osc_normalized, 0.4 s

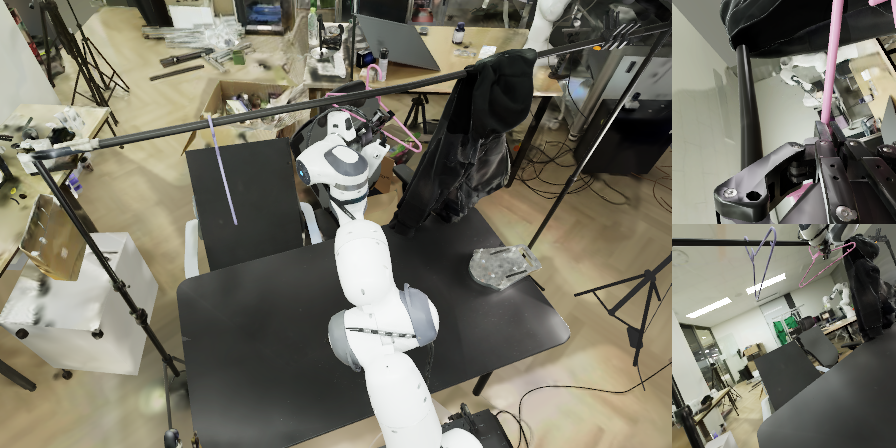R 845 -219 664, 49 -87 -1, 33 20 -92, 6. Camera -96 239 1380, 62 -20 -76, -30 -96 1

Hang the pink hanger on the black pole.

[-0.078, -0.045, -0.001, 0.006, 0.005, 0.021, 0.99]
